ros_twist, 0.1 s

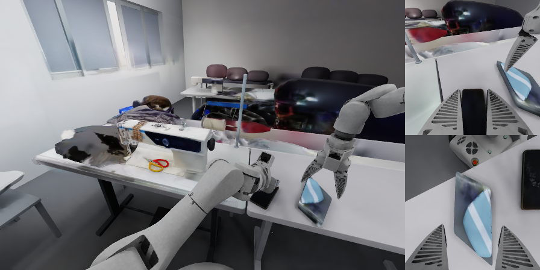R 378 -466 75, 0 0 -100, 68 73 0, 119. L 411 -262 94, 63 -54 -56, -65 -76 0, 57. Base. Camera -124 24 581, 89 0 -46, 0 -100 0

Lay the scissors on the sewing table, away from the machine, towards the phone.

right_twist: {linear: {x: 0.000, y: 0.000, z: 0.000}, angular: {x: 0.00, y: 0.00, z: 0.00}}
right_gripper: {position: 0.120}
left_twist: {linear: {x: 0.000, y: 0.000, z: 0.000}, angular: {x: 0.00, y: 0.00, z: 0.00}}
left_gripper: {position: 0.045}
cmd_vel: {linear: {x: 0.000, y: 0.000}, angular: {z: 0.00}}
